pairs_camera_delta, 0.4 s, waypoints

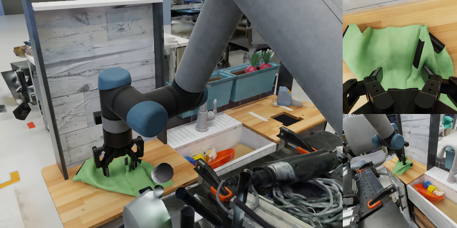R -146 156 827, -5 83 55, 91 -19 38, 68. Camera 544, 0 -89 -45

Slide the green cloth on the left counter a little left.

position x=-9 y=+16 z=+2 rotation rx=+0.2 ry=-10.7 rz=-5.3 grip=+1
